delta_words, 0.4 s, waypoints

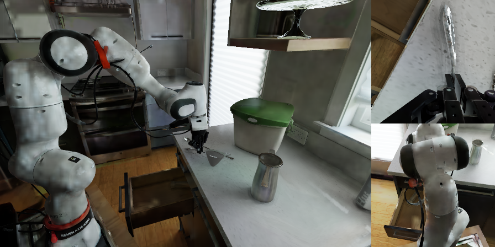R 65 515 747, 9 99 8, 66 -11 75, 9. Camera 546, 0 44 90, 100 1 0

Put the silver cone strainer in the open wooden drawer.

R down 3 away 2 tipaway 1 tipleft 1 close 9
